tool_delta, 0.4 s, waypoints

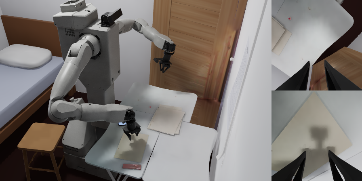R -17 1259 1283, 12 99 3, 83 -12 54, 54. L 223 1084 1879, -24 97 -9, -34 0 94, 35. Camera 1301, 0 56 83, 100 0 0

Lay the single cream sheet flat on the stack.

R533538501507506449502 L500500500500500500501
